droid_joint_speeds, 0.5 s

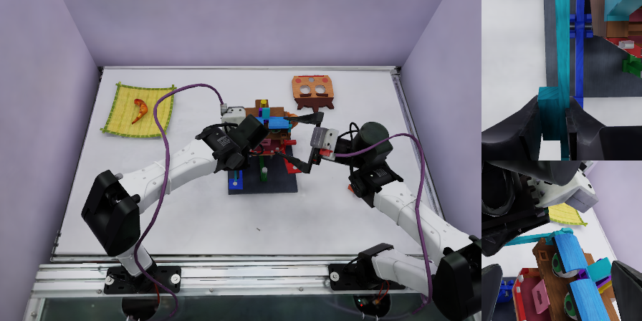R joints 21 63 39 28 -52 -30, 275 -65 284, 28 96 4, 80 -26 54, 81. L joints -50 94 79 -49 -28 -44, 288 59 148, 60 1 -80, 3 -100 1, 18. Camera -164 54 954, 49 -2 -87, -2 -100 1

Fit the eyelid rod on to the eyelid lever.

[0.00, 0.00, 0.00, 0.00, 0.00, 0.00, 0.00, -0.09, -0.10, -0.44, 0.64, -0.31, 0.15, 1.00]
